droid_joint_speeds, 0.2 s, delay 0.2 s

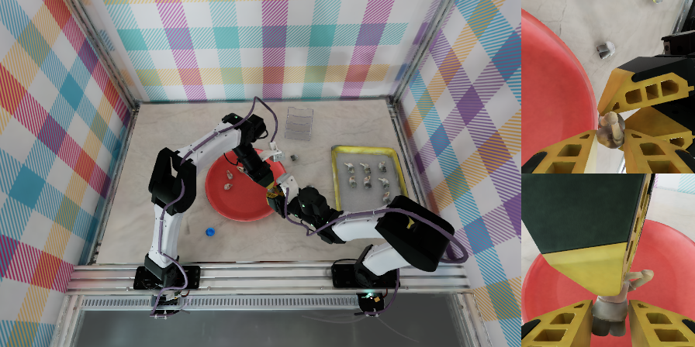R joints 50 82 18 44 2 6, 246 -26 114, 64 69 -34, 71 -70 -9, 23. L joints -35 121 103 -76 40 22, 264 -11 133, -41 -49 -77, -68 -39 62, 17. Camera -168 -3 946, 50 2 -86, -1 -100 -2

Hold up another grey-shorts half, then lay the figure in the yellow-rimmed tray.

[-0.01, 0.02, 0.01, 0.01, -0.01, 0.00, 1.00, 0.00, 0.01, 0.02, -0.01, -0.01, -0.01, 1.00]
